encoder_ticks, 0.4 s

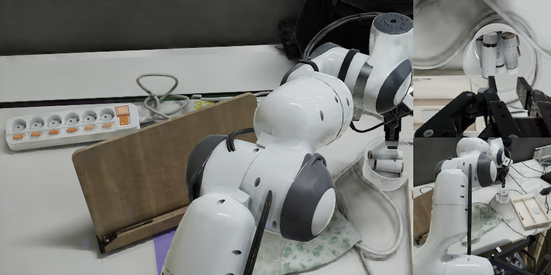R joints -25 51 -17 -74 2 126 67, 577 -498 140, -9 -20 -98, 97 -25 -4, 31. Camera -204 -44 1365, 55 -3 -83, -6 -100 0
1760,2623,1854,1202,2066,3487,2806,31

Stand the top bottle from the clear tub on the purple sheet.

1914,2624,1734,1050,1919,3636,2979,32
